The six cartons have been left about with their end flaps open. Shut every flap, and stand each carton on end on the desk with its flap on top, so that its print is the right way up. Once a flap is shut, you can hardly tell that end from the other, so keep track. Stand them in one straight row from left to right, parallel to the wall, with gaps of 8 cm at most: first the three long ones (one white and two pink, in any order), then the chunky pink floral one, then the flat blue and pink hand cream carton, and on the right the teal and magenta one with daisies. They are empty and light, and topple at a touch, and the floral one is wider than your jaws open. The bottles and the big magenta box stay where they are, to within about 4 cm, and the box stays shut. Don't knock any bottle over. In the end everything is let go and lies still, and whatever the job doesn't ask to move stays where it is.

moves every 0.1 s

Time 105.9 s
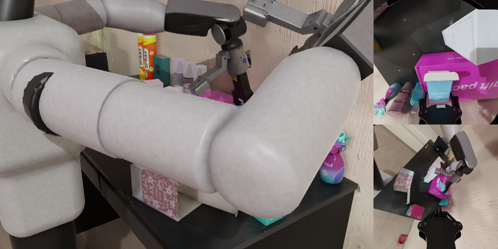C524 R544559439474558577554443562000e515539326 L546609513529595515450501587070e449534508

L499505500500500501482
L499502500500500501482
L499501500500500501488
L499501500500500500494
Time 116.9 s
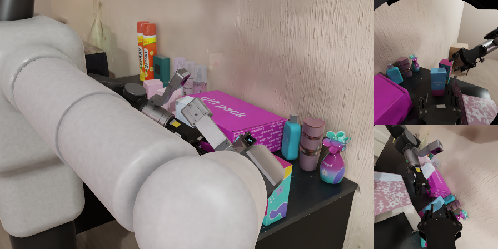C524 R526598443506528596577438513033e500543311 L518614465583536458456499410070e389576522

R491511489495493507500 L468488511
R493511490495493507500 L466491509
R492511490495493507500 L466493510
R492512491495493507500 L465495511e465478499
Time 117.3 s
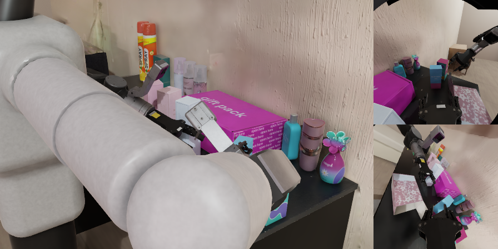C524 R521602439491535593581448527034e500543311 L505610469584536458456498410070e376567524

R491512491495492507500 L466496512e466476497
R491511492495492507500 L468499517
R492511492495492507500 L469501521
R491512492495492507500 L471502524
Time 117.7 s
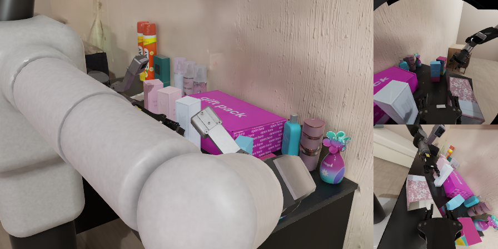C524 R516607435475540588582459541034e502544313 L492608476584536458456498410070e364556523

R492512492495492507500 L472505524
R491512492494492507500 L473508525
R491512493494492507500 L473510527
R490512493495493507500 L473511527
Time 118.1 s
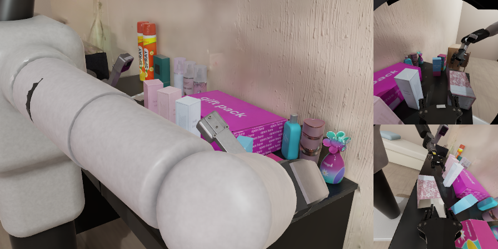C524 R511611432461543581579471554034e505545316 L482610485584535458456498410070e358545521

R490513492495492507500 L473513527
R489514491494492507500 L473514526
R490514491494492508500 L473514526
R489514491494492508500 L473514525501500501500
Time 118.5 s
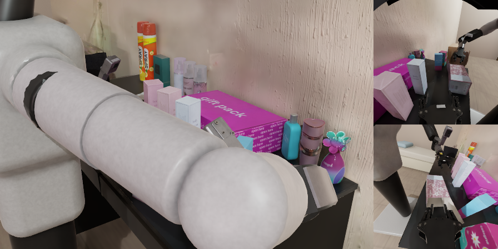C524 R506616428446544572574484565034e509547320 L471614495584535458455499411070e355539520

R490513492495493507500 L475513524
R493509496497496505500 L483509516
R495508496497497504500 L486507513
R494507495497496504500 L487506511
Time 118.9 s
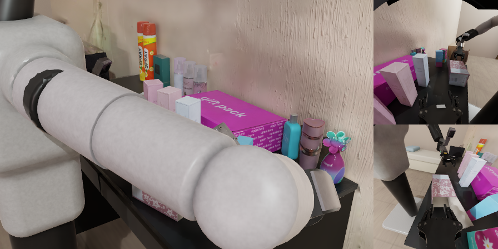C524 R503619426438543566570492571034e512548323 L465616501583536458455499411070e354536519

R494507496497496504500 L487507513
R495507497497497503500e502507504 L489506510501499501500
R496506497498498502500e501507503 L491505508
R497505498498499502500 L492504506
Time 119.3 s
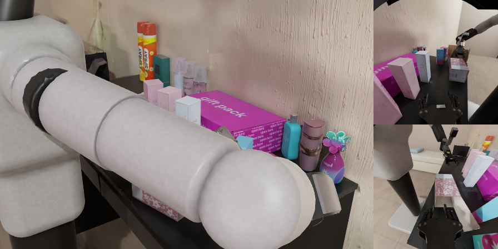C524 R501621425434543562567496574034e513550325 L461618504584536459456499410070e354534519

R498504498498499502500 L493504506
R498504498498499502500 L494504506
R498504498499499502500 L495503505
R498504498499499502500 L495503505
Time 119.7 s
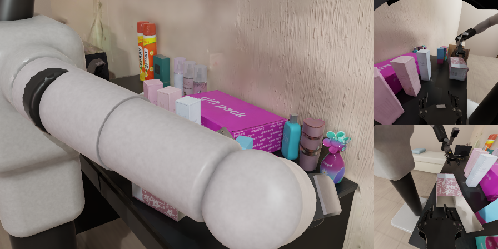C524 R501621424432543560565498576034e513551325 L459619506583536459456499410070e354534519

R498504498 L495503504
R499503499 L497503503
R499502500 L498502501
hold
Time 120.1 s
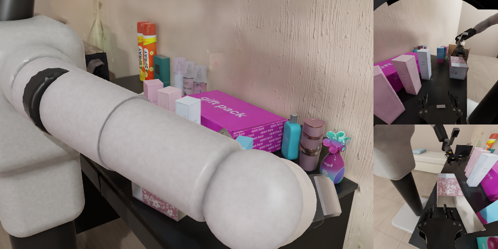C524 R500622424431543559565499576034e514551326 L458619507583537459456499410070e354534518

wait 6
R492506506499501501500
R486510511
R485508507
R488506506
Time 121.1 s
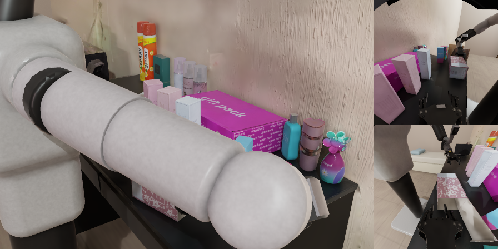C524 R497625427432542560566501575034e515552328 L458620507583537459456499410070e354534518

R489506507
R488505507
R491504506
R492503505
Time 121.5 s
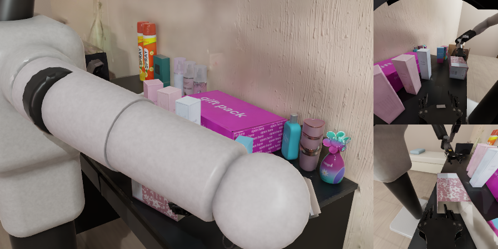C524 R493627430432542560566501575034e516553329 L458620507583537459456499410070e354534518

R493503504
R494502502
R494502503
R494502504
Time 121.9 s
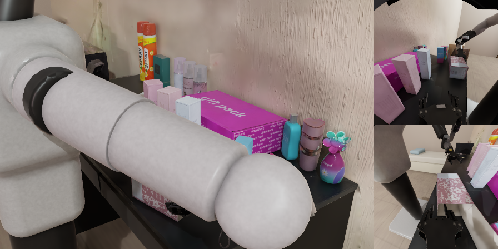C524 R492628431432542560566501575034e516554330 L458620507583537459456499410070e354534518

R494502503
R496501501500500501466
R498500500500500501466
R499500500500500500479
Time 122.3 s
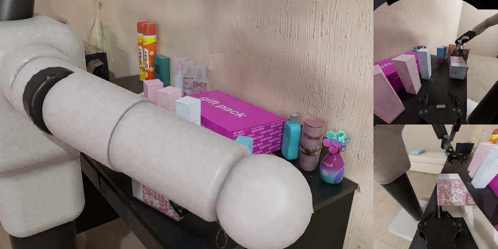C524 R491629432432542560566501575003e516554330 L458620507583537459456499410070e354534518

hold
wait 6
R497482499500497497498
R494465499500493493498
R493465501502490489498
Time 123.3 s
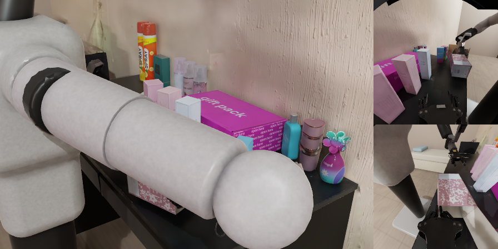C524 R488622431431547555561498579003e515551328 L458620507583537459456499410070e354534518

R492476502502488486498
R490484501501487485498
R490485502501487485498
R491486503501487485498
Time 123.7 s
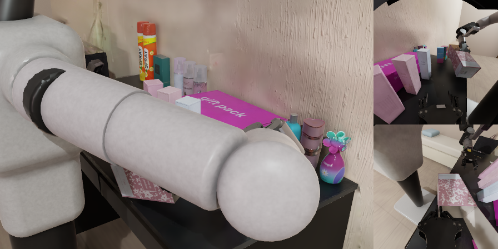C524 R485617430434562542545487589003e516548329 L458620507583537459456499410070e354534518

R493487505501486485498
R497484507501486485498
R500481509502487485498
R505477511502487484498
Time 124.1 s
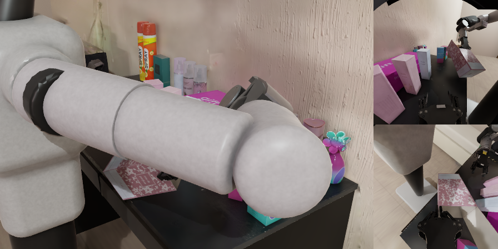C524 R485611432442576531524480595003e519545334 L458620507583537459456499410070e354534518

R508474512501488484498
R512476516501489483498
R515481516502489483498
R515485516502489484498
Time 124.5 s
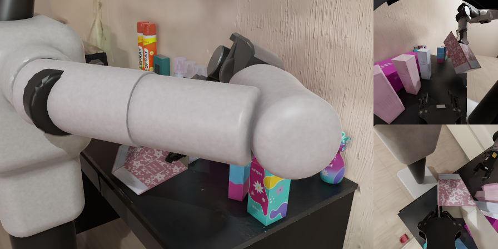C524 R490604437458588523504476597003e523540342 L458620507583537459456499410070e354534518

R515489515501492486498
R511492513501494489498
R509494510501495491498e503479514
R508495508500496493498e501477512
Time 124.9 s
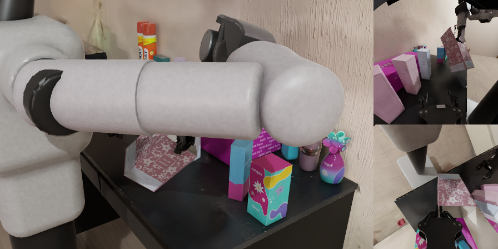C524 R494602442469593521492476597003e525535349 L458620507583537459456499410070e354534518

R508495506500497494498
R507496506501497495498
R506497506501497495498
R505497506500497495498e499481509
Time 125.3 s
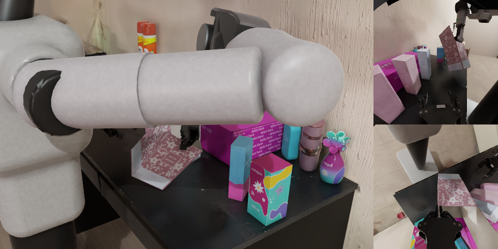C524 R497601444475595520487476596003e526531351 L458620507583537459456499410070e354534518

R505498505500497496498e498478509
R505497503500498497498
R502498501
hold
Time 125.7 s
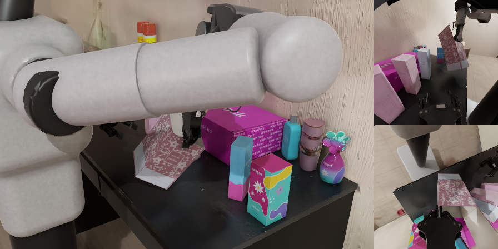C524 R498600445478596520484477596003e525526354 L458620507583537459456499410070e354534518

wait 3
R508497509501496493498
R517494516501493486498
R521493521501491483498
R522494523501491482498e496474528
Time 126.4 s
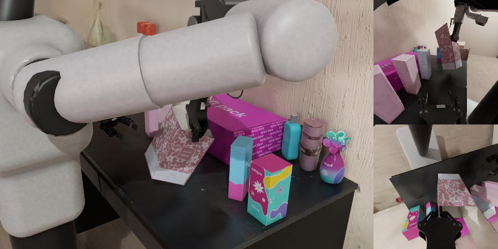C524 R505599451495598520471480593003e525521361 L458620507583537459456499410070e354534518

R522497523500491482498e493472529
R524497522500491481498
R524500525500491482498
R523502527500491483498
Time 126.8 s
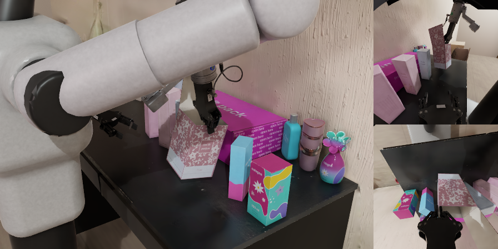C524 R515598461518596521455490588003e523514372 L458620507583537459456499410070e354534518

R523504527500491483498e490485531
R523505527500491483498e489485531
R516502516500495489498
R507511507500498496498
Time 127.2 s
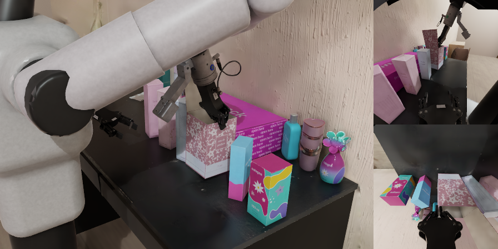C524 R522600469533591524445498583003e520510382 L458620507583537459456499410070e354534518

R506520505500499497498
R503521502e498502511
R500514500e498499508
R501505500
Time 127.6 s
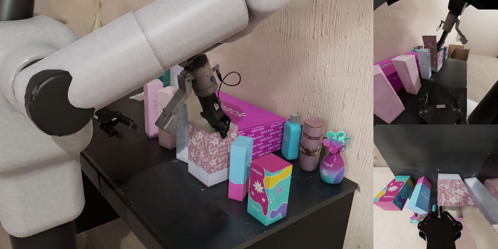C524 R523607470535591523444500583003e520511385 L458620507583537459456499410070e354534518

hold
R501499501501500500522
R501499501501500500522
R501500500500500500516
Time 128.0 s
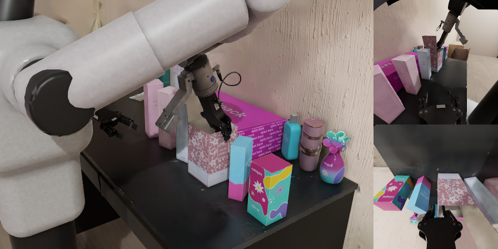C524 R523607470535591524444499583022e520511385 L458620507583537459456499410070e354534518

hold
hold
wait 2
R497491498
R494483495
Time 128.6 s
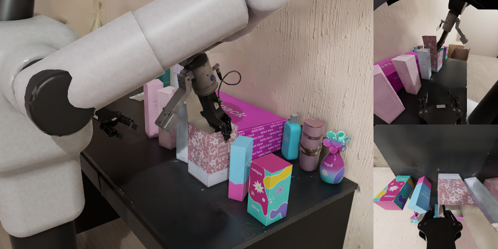C524 R522605469535591523444500583023e520510385 L458620507583537459456499410070e354534518

R492477495
R491477495
R494485498
R498494500e496492500
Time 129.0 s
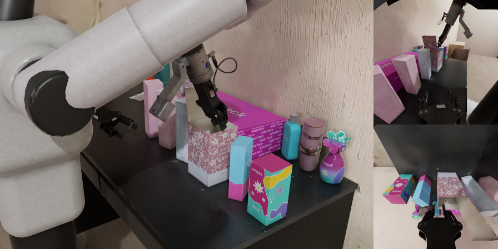C524 R520598468535591524444499583023e519506382 L458620507583537459456499410070e354534518

Re497494501
hold
hold
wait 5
R506495490 L509488497501501500492
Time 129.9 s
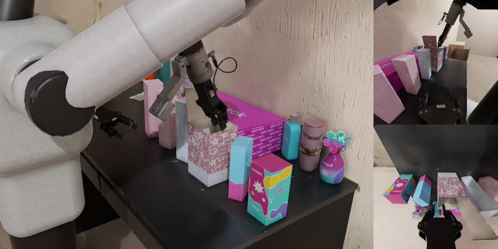C524 R520598467534591524444500583023e518505381 L458619507583537459456499410069e353534518

R512489481 L517476493501502501492
R517485478 L523467491501502500484
R518484478 L522467490501502499484
R518485477 L522468490501503499484
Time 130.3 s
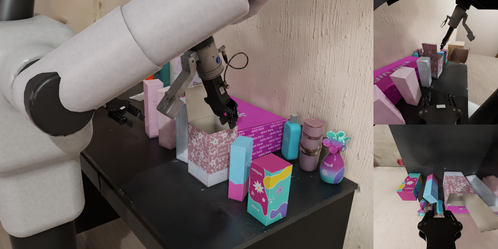C524 R525593459534591524443500582023e518503370 L466609504582539458454499411049e352530517

R518485477e495493471 L522469490501503500484
R518485477e493493471 L523468490501502500484
R518484477 L522467490501502499484
R517485477 L522468490501502499484
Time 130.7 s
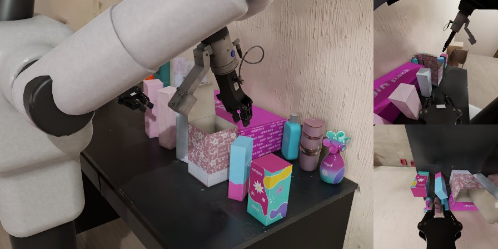C524 R532587449534591524443500582023e516502359 L474597501580540456452500412027e352531517

R511490486 L524470491502502500484
R505496496 L527471491502502500485
L528471492501502499488
L532482496500499498491
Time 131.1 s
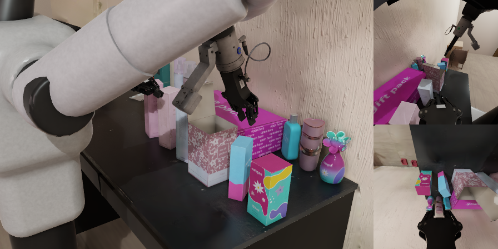C524 R533585447534591524444499583023e516502355 L485587498579542456452501412005e354537519

L537492501499496498493
L536498502499495499500
L533498490
L530498478
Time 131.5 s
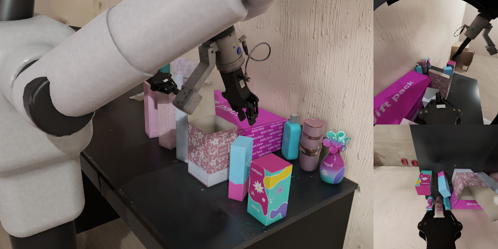C524 R534585447534591524444499583023e516502355 L498588497582542461457500410000e363550524

Re497496501 L523497478e521533504
Re497496501 L520493475e520531502
L520493471
L516492472
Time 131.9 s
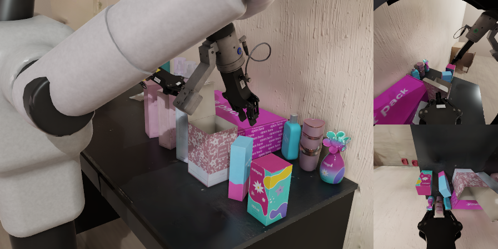C524 R534586447535591524444500583023e515501355 L506586488582542461457500410000e371561525

L516498473
L518506471
L515506472
L513512476
